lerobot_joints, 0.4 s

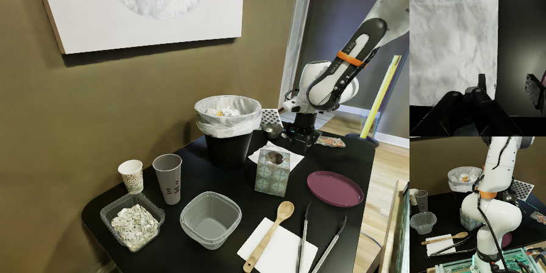R joints -42 20 16 -139 -18 159 -100, 441 -201 108, 0 -1 -100, -100 2 0, 45. Camera 207 601 566, 62 -62 -47, -72 -70 -3
{"j1.pos": -42.4, "j2.pos": 20.4, "j3.pos": 15.7, "j4.pos": -139.4, "j5.pos": -18.0, "j6.pos": 158.7, "j7.pos": -100.4, "grip.pos": 54}

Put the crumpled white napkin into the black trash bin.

{"j1.pos": -43.6, "j2.pos": 21.5, "j3.pos": 16.7, "j4.pos": -138.4, "j5.pos": -17.8, "j6.pos": 158.7, "j7.pos": -101.2, "grip.pos": 55}
